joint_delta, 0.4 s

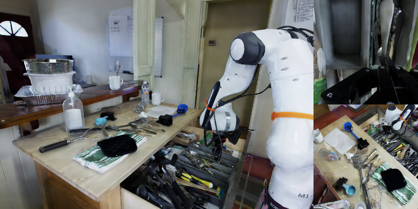R joints -20 21 -16 -145 20 164 -61, 347 -285 -138, -1 0 -100, -11 99 0, 6. Camera 15 626 464, 64 -71 -30, -74 -67 2

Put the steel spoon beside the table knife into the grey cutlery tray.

R500496500498500498500514
